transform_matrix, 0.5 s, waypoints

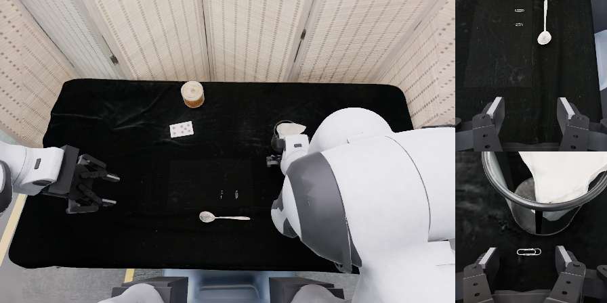R 465 -191 39, 50 5 -87, 9 -100 -1, 54. L 295 290 239, 2 -53 -85, -100 -3 0, 51. Camera 128 -13 849, 41 1 -91, 0 -100 -1
right matrix: 0.862 0.085 0.499 0.465 0.069 -0.996 0.051 -0.191 0.502 -0.010 -0.865 0.039; gripper: 0.054
left matrix: 0.022 -1.000 0.019 0.295 -0.846 -0.029 -0.532 0.290 0.533 -0.004 -0.846 0.239; gripper: 0.051

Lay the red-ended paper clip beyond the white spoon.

right matrix: 0.864 0.090 0.496 0.469 0.080 -0.996 0.042 -0.195 0.497 0.003 -0.867 0.033; gripper: 0.055
left matrix: 0.022 -1.000 0.019 0.295 -0.846 -0.029 -0.533 0.290 0.533 -0.004 -0.846 0.240
